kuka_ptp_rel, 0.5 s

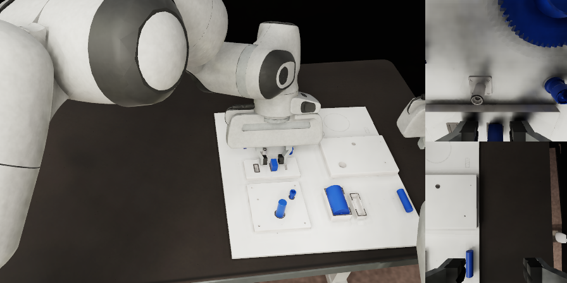R joints -110 19 71 -147 -36 148 39, 366 -498 128, 0 0 -100, -5 -100 0, 51. L joints -25 53 -20 -87 2 118 7, 444 -195 27, -42 3 -91, -6 -100 0, 27. Camera -98 27 708, 66 -11 -74, -14 -99 2

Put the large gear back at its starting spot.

R: GRIP(51.8)
L: PTP_REL {A1 2.52, A2 -8.11, A3 -0.71, A4 -8.26, A5 -0.60, A6 1.90, A7 0.78}
L: GRIP(27.6)
